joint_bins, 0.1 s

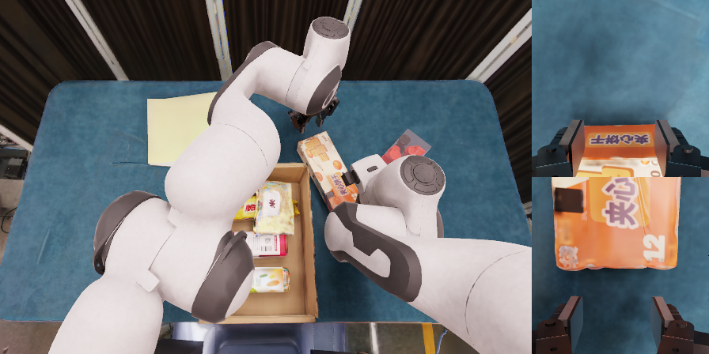R joints 1 7 2 -150 4 160 -73, 447 -229 82, 5 3 -100, 46 -89 0, 44. L joints -24 61 -4 -55 0 113 -99, 686 -105 78, -7 -3 -100, 46 -89 -1, 44. Camera 248 -4 876, 33 1 -94, 7 -100 1

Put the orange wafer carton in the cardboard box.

128 131 128 128 128 131 128 132 128 130 128 128 128 129 128 132
